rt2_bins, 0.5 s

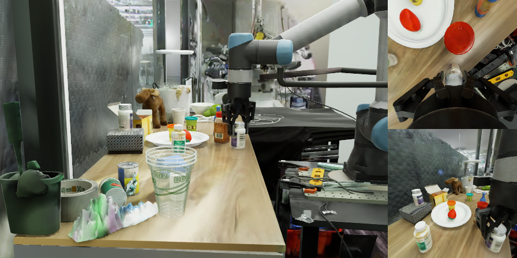R 462 106 57, 0 0 -100, -71 -70 0, 55. Camera 521 1357 307, 7 -98 -19, -100 -7 0

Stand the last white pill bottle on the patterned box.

0 129 128 136 128 128 128 246
